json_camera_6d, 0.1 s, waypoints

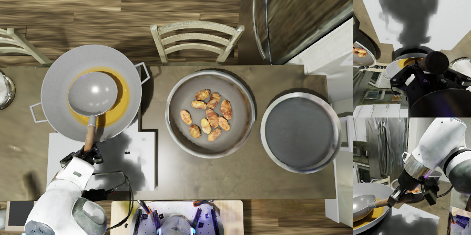R -314 111 759, -7 -40 91, -99 14 -1, 31. Camera 1011, -1 -10 -99
{"arm": {"position": [-0.314, 0.111, 0.759], "rotation": [0.125, 0.903, 0.410, -0.990, 0.141, -0.009], "gripper": 0.031}}

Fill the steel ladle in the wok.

{"arm": {"position": [-0.314, 0.111, 0.759], "rotation": [0.114, 0.902, 0.417, -0.992, 0.129, -0.009], "gripper": 0.001}}
